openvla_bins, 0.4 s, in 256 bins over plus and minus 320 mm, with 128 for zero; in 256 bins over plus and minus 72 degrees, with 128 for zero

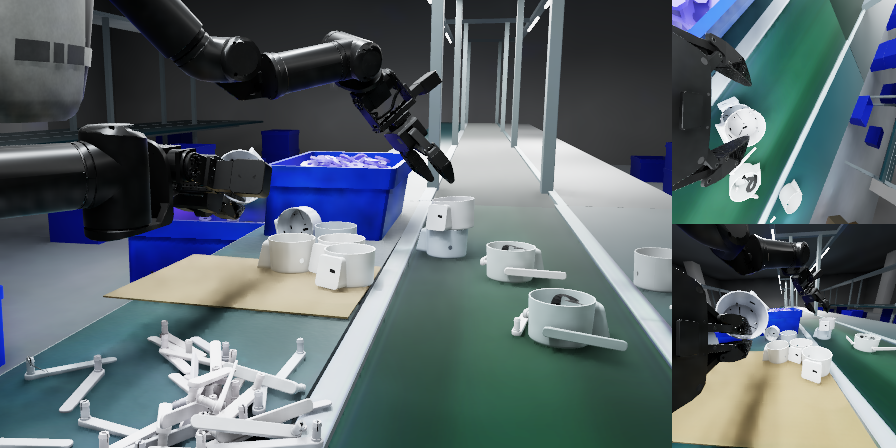R -157 -34 1120, 28 17 94, -11 98 -14, 8. L 231 -85 1466, 62 73 27, 30 9 -95, 92. Camera 319, 0 -98 -18

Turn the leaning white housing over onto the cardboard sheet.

139 160 117 58 103 68 0 128 128 128 128 128 128 255
